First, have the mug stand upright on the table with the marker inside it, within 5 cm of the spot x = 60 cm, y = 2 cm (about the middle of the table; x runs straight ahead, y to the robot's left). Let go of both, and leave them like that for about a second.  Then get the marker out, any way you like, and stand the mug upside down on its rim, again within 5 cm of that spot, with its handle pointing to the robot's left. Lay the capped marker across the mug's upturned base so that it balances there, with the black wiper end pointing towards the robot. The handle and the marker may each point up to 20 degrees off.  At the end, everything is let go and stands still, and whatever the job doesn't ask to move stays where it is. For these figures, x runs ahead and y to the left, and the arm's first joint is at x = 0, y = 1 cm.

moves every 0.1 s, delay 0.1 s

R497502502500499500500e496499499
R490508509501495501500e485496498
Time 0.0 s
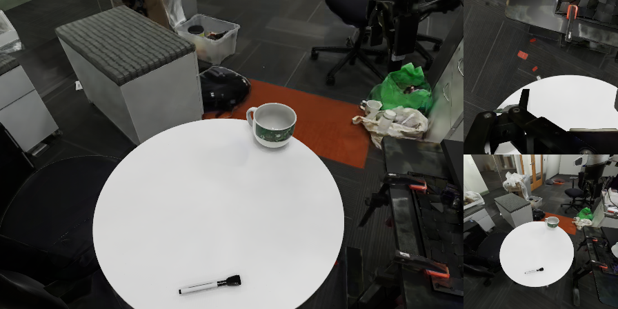C546 R568568376523597501500501400088e657473323

R479519520502490501500e468493497
R468533531502484501500e447491499
R459549540501479501500e428491506
R453564545498475501500e415494518
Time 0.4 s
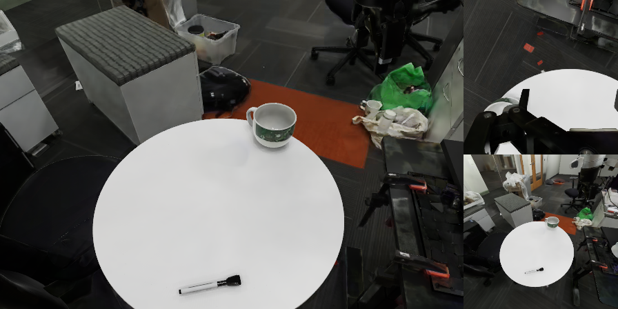C546 R563573381520598507510505401088e650472323

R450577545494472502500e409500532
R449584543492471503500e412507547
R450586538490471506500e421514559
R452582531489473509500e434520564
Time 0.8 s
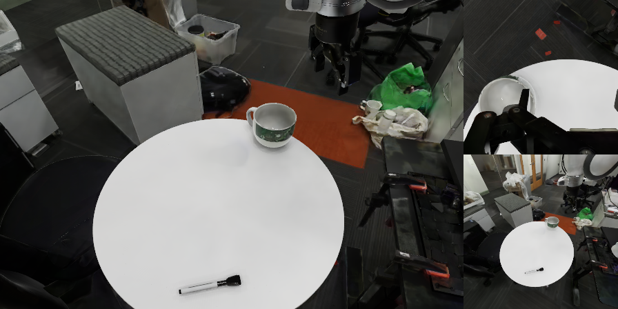C546 R551594393514599509537503407088e629471329

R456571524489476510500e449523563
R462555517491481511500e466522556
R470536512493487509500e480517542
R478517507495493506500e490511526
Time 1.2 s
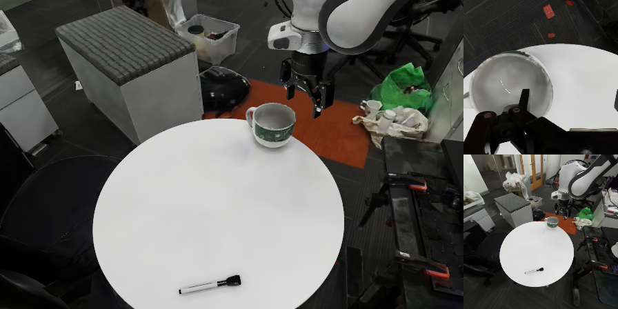C546 R541616400505600503557499418088e614476345

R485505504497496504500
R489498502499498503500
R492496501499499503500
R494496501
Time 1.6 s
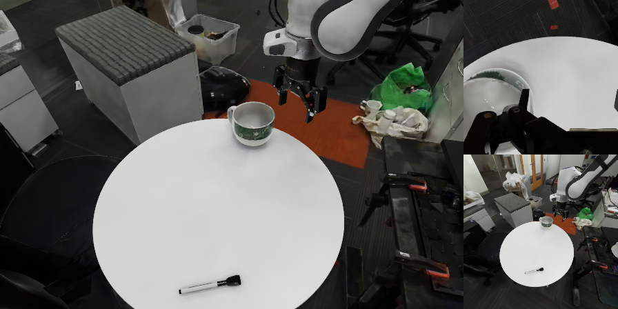C546 R538619401502600501561499420088e612479350

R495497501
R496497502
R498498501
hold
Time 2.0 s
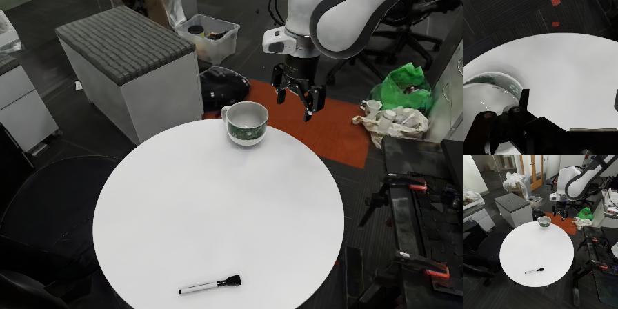C546 R537618401500600500561500421088e612479350

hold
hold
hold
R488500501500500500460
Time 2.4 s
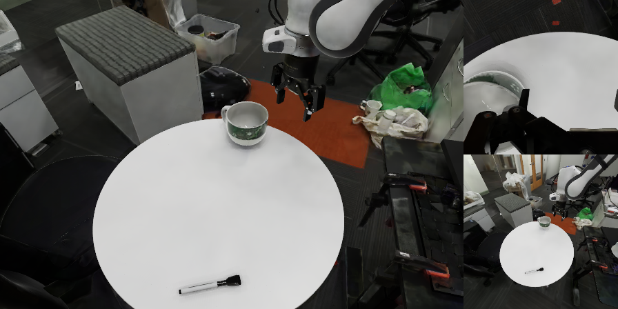C546 R536618401500600500561500421088e612479350

R476500502500500500460
R462501503500500499460
R453503504500500498466
R464505503500501497476
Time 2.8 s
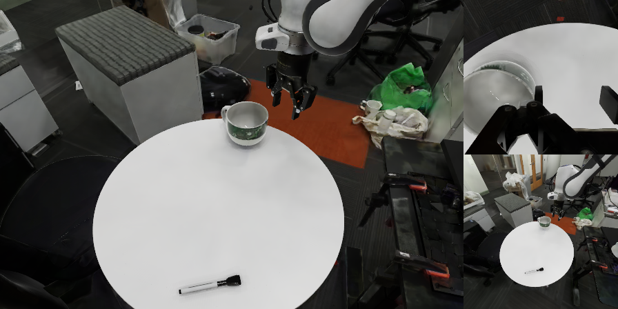C546 R530617402498600500562501421058e610480352

R466506505500501497486
R468506506500502496500
R477512506501502496500
R486519505501502496500
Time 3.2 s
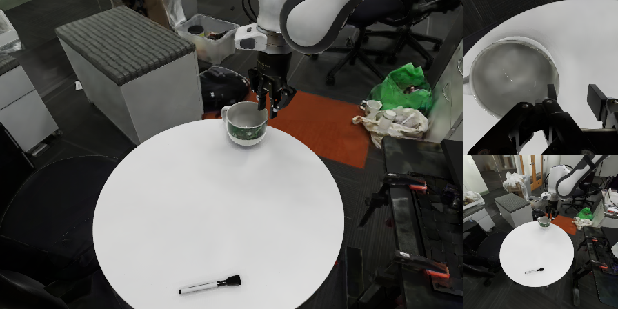C546 R520617402497600499562501422039e606483355

R495533504501501496500
R500543505502501496500
R500536506502501497500
R499531506503502497500
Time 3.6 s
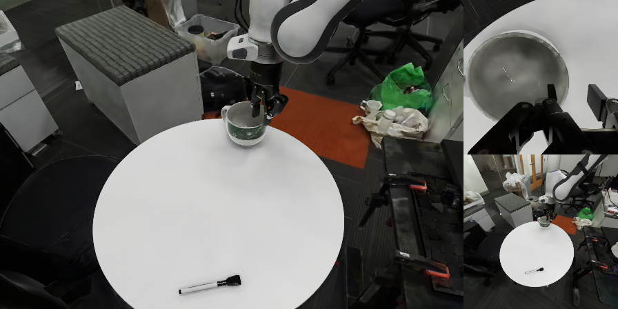C546 R517624402498600497562499422039e602488360

R499526506503502498500
R499518506503501498500
R499514505503501498500
R499509505503501498500
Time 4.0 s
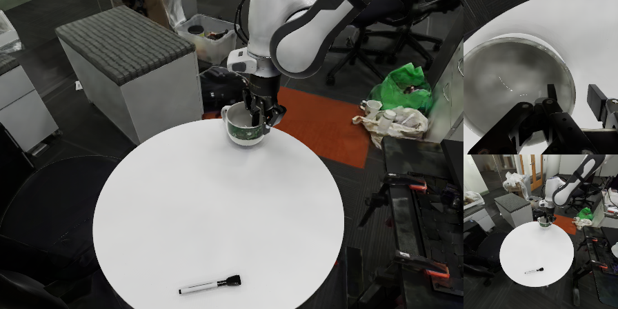C546 R517631402498600497562498421039e599491363

R500507506504501498500
R500505506504501498500
R501505505504501498500
R501505505503501498460
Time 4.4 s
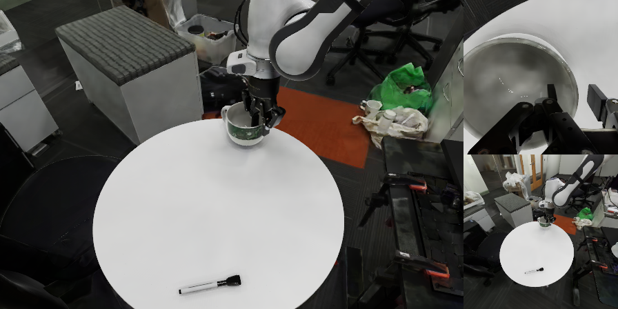C546 R516632402498600497562498421039e598492364

R501505505503501498460
R500504504503501498464
R500503502502501499475
R499502501501500500485
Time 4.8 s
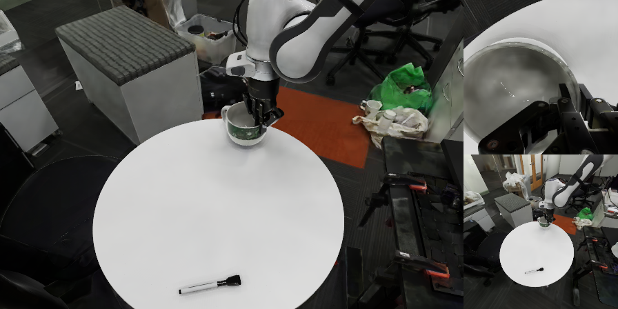C546 R517633403500600499561499421011e598492364

R500501501500500500493
R502496501500500499494
R502491501500500499494
R502478501
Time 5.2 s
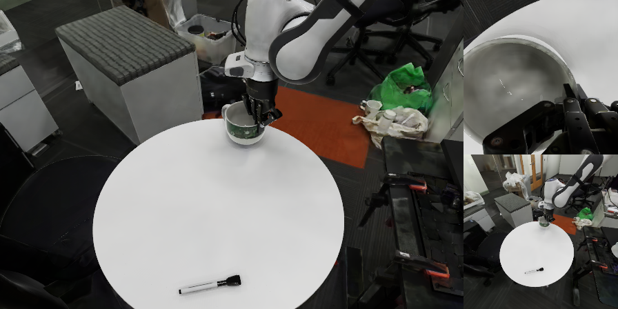C546 R516633403500600500561500421006e597492363

R503464500
R503465500
R503467499
R503473496
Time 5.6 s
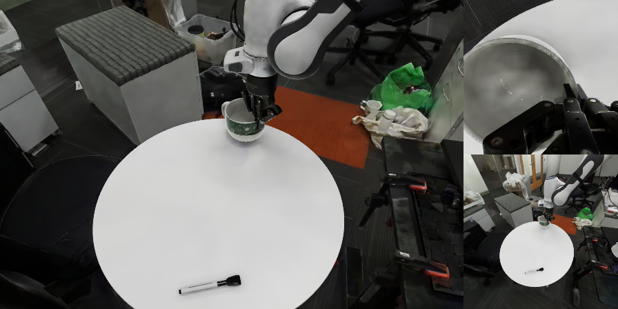C546 R516630404501600501561500421006e598491363

R503479494
R503482493
R503482493
R503483494
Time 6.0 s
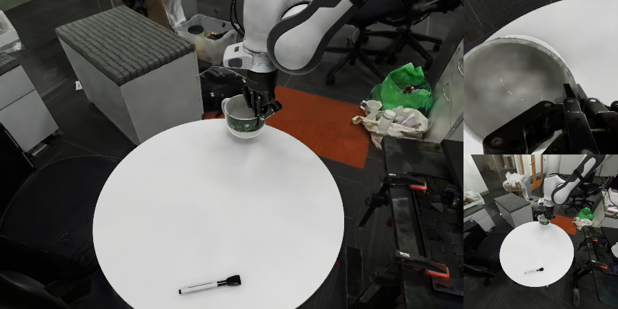C546 R516628404501600501561500420006e599490361

R504487496
R504493498
R504499499
R502502499
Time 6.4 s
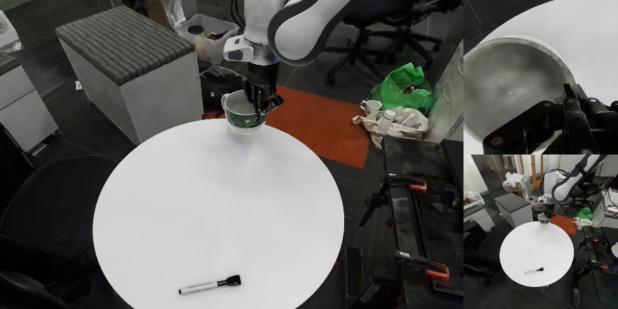C546 R516623403501600500561500421006e601488360

R500504500
R498503500
R497502501
R497501501
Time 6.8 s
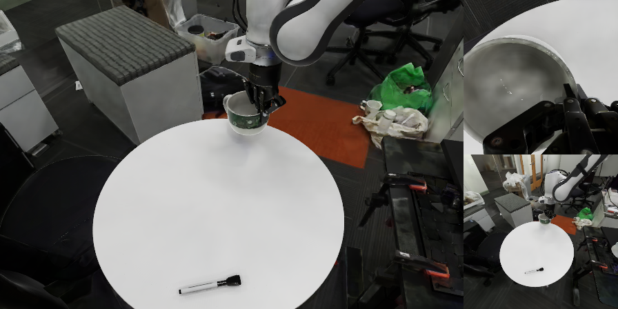C546 R517624403501600500561499421006e601488359

R496501501
R496501501
R497501501
R497501502
R491502488500506501494
R486502474500511501494
R481503461500516501494
R479503453500519500494
R482503454500519500494
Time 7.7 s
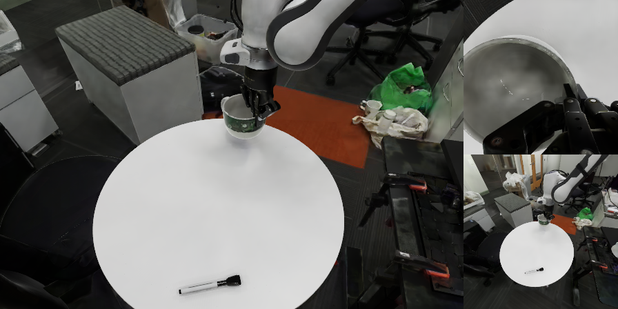C546 R513624396500600499554500416006e599488358

R483502456501519500494
R485501458501520500494
R487501462501520499494
R486500461501520499494
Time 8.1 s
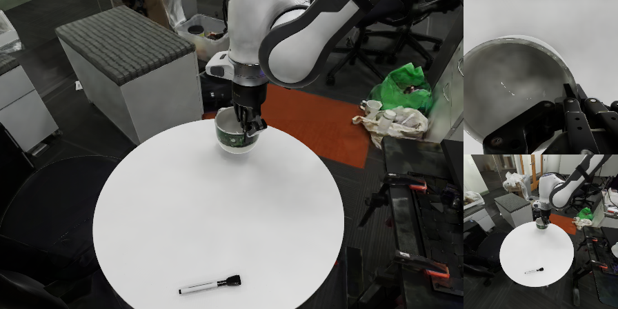C546 R506624382499600499539499408006e596488354

R485500461501521499494
R486500464502520499494
R484500464502521499494
R482500464502521499494
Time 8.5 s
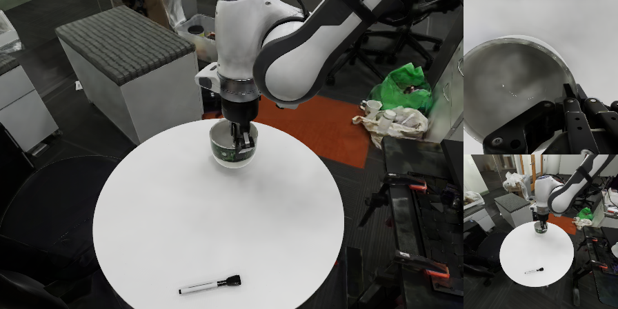C546 R502624371500600498524498403006e594488350

R482500468502520499494
R481501467501520499494
R480502466501521499494
R481503470501520498494
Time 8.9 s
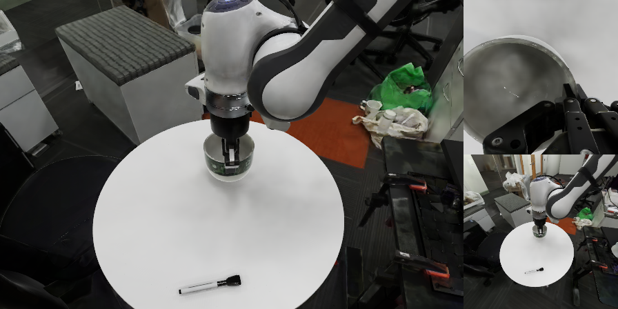C546 R496623358499600499504499400006e591488345

R481507470501520498494
R483510473501519497494
R485512476501517497494
R489517483501514497494
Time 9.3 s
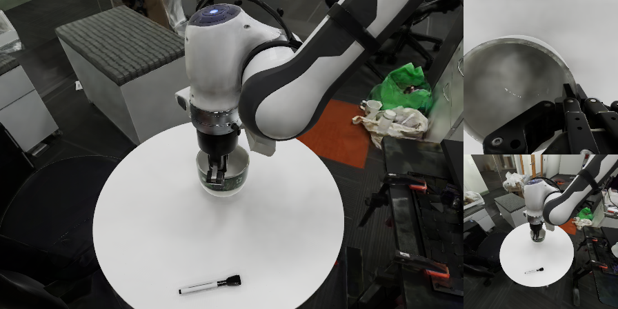C546 R490624347497600498486498401006e587489342

R492519489502511497494
R494519495502508497494
R495518498502507497494
R495515500502505498494
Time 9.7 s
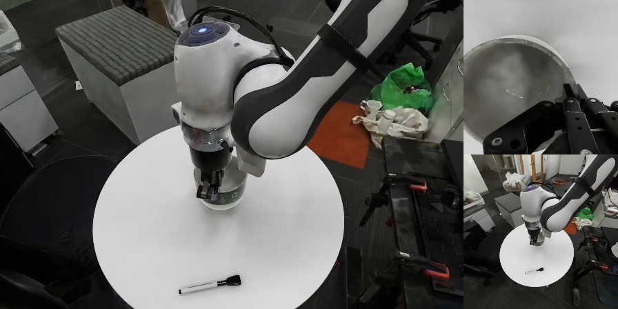C546 R488627342499600498477498403006e584492340

R496514502502504498494
R497514503502503499494
R498514504503503499494
R499513504503502499494
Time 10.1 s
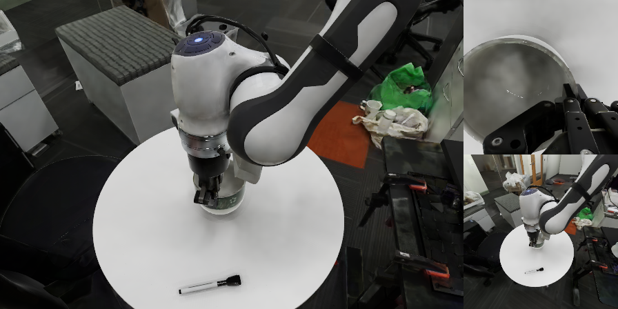C546 R487630341499600497475497403006e582494340

R499512504503502499494
R499509504503502499494
R499507505503502499494
R499506505503502499494
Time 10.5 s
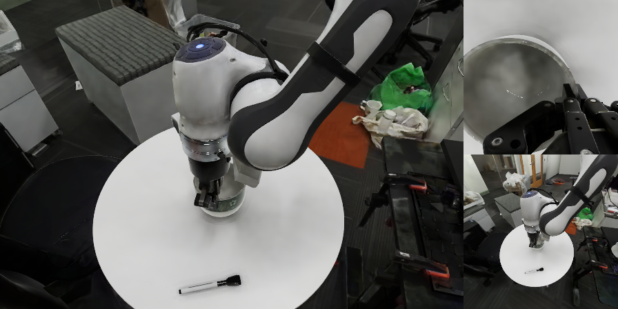C546 R487632341499600497475497403006e581495340

R499506505503502499494
R500506505503502498534
R500506504503501498534
R501506503502500498532
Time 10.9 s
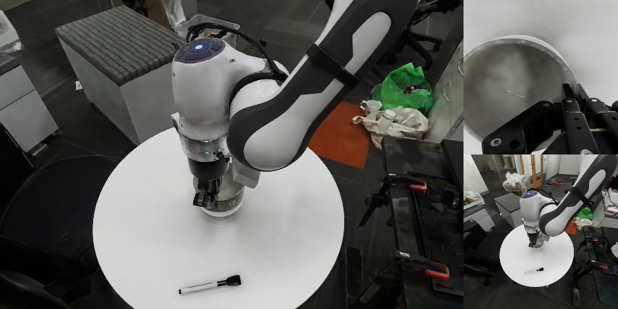C546 R486632342499600498474498404013e581495340

R503506502501500498522
R504506501500500498512
R504504500
R502502500
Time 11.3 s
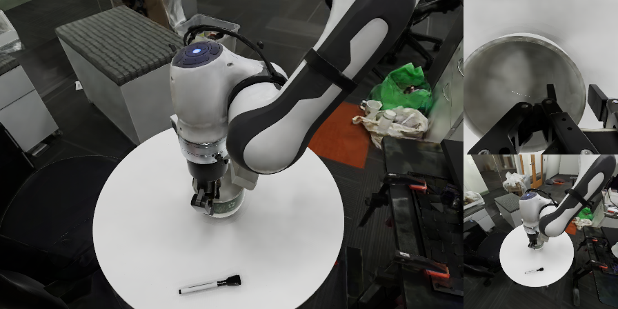C546 R486633342499600500473500404040e580496340

hold
hold
hold
hold
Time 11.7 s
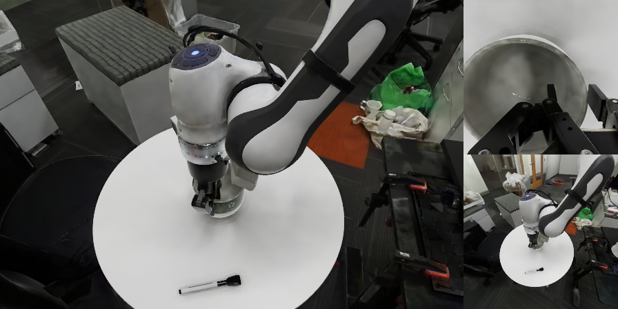C546 R486634342500600500473500404039e580496340

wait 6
R501490499
R501481499
R501470497
R501460495500498500500
R501460485500495500500
R500465476499492500500
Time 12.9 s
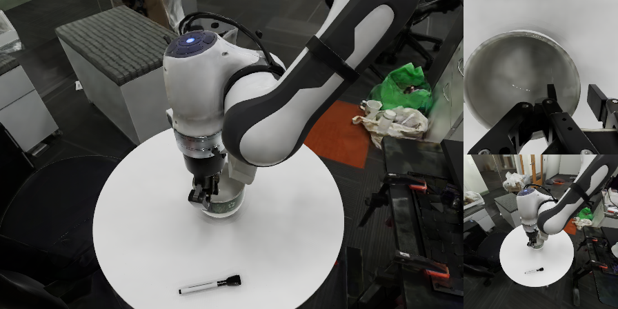C546 R485628342500600501474501403039e581494339

R499479464499488500500
R497491457499486500500
R497499461499487500500
R496506461500486500500
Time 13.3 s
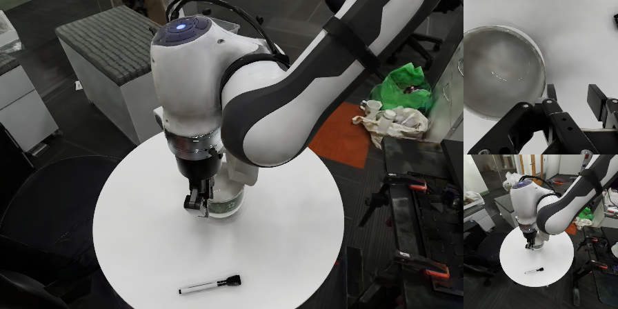C546 R484621332500600500484500401039e584491336

R494513461500485500500
R492516463500485500500
R490522462499485500500
R488523465499487500500
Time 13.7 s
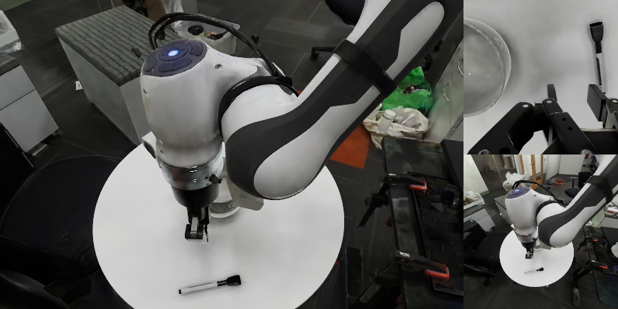C546 R484623320501600501497501400039e582492333

R488523470499488501500
R488520475499490501500
R489518479499491501500
R489515483499493502500
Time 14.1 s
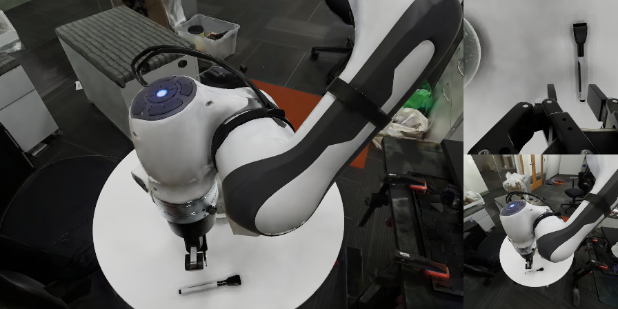C546 R483629312502600501507501400039e578496331

R490513485499494502500
R490511487499494502500
R491510488499495502500
R491510489499495502500
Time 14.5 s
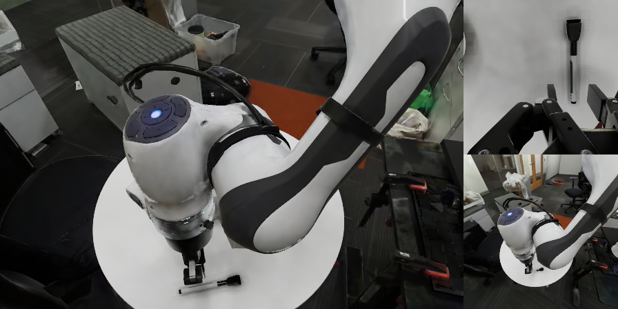C546 R481632308502600501511501401039e575499330

R492510489499495502500
R492510489499495502500
R493508491499496502500
R493506493499497502500
